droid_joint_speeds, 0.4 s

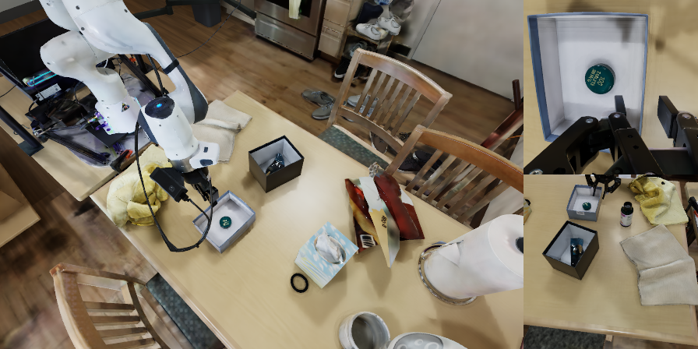R joints -3 17 -4 -133 10 165 -100, 580 -88 85, 25 -3 -97, -96 9 -26, 36. Camera 956 -307 836, -34 44 -83, 79 61 0

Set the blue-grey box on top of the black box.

[-0.03, 0.08, 0.02, 0.02, 0.04, 0.05, -0.04, 0.59]
